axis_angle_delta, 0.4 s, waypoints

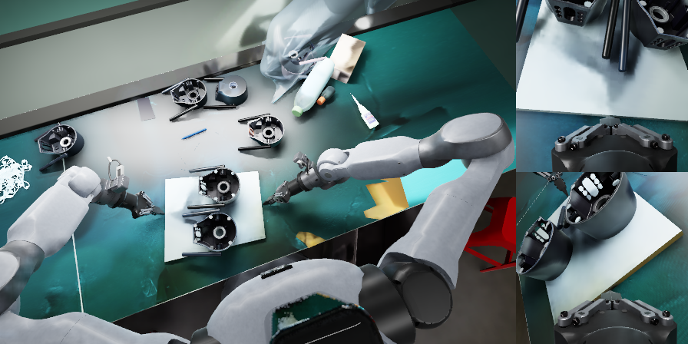R 323 -67 11, -1 76 -65, 64 -50 -59, 0. L 413 289 11, -30 -44 -84, -95 19 24, 0. Camera 133 27 978, 31 -11 -95, -34 -94 0

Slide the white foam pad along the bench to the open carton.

right position: 0.3 0.7 0.0; rotation: -0.70 0.67 -0.25 0.2
left position: -0.5 -1.3 0.2; rotation: -0.50 0.55 -0.67 0.3
